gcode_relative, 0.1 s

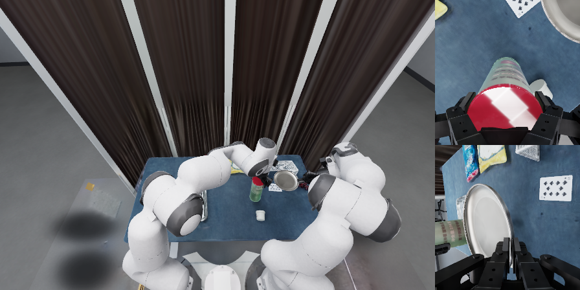R 444 -433 214, 10 77 -63, -7 -63 -77, 3. L 429 -194 228, 1 -3 -100, -67 -74 2, 64. Camera -105 2 1150, 66 3 -75, 1 -100 -3

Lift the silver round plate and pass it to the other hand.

T1 G91 G1 X0.3 Y-3.9 Z6.1 A0.1 B0.2 C-0.3 S0.0
T2 G91 G1 X-0.1 Y-2.8 Z-9.5 A0.0 B0.0 C0.0 S23.7
